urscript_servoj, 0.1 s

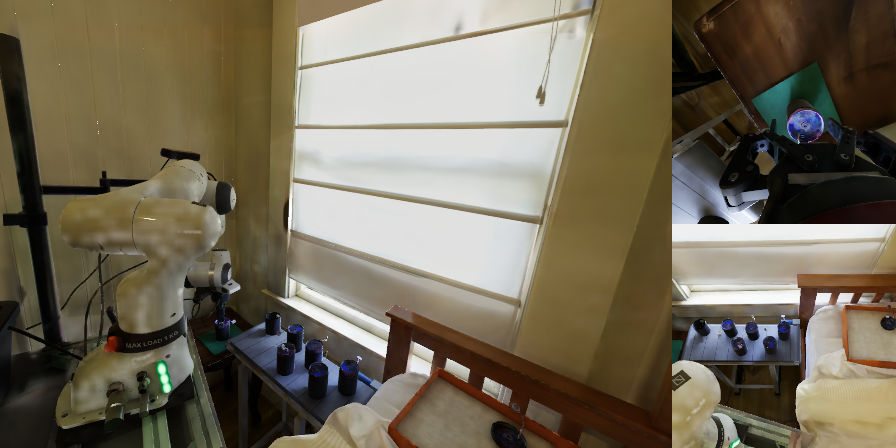R joints 65 74 -1 -88 0 161 82, 257 552 -189, 0 -2 -100, 26 97 -2, 85. Camera -13 -613 556, 59 78 -22, 81 -58 7
servoj([1.1428, 1.2949, -0.0228, -1.5366, -0.0059, 2.8015, 1.4305])
rq_move(8)

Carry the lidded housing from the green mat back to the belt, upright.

servoj([1.1393, 1.3731, -0.0213, -1.4464, -0.0050, 2.8001, 1.4295])
